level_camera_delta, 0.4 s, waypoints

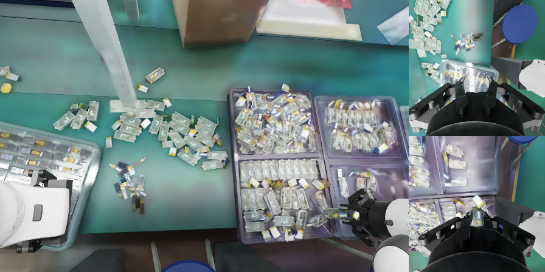R 468 600 -47, -2 100 2, 1 2 -100, 22. L -223 547 -23, 1 100 0, 3 0 -100, 50. Camera 720, 15 96 24, 99 -15 0

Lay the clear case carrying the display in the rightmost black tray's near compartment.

R626531492497498498478 L500500500500500500499
